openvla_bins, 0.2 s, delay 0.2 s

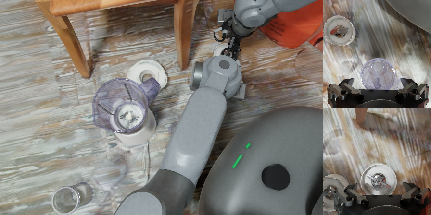R 232 -204 1000, -1 19 98, 9 -98 19, 95. L 124 -9 897, 0 18 98, -16 97 -18, 96. Camera 1007, 0 -19 -98

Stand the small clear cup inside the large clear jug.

128 127 123 128 128 129 255 128 128 129 127 127 128 148
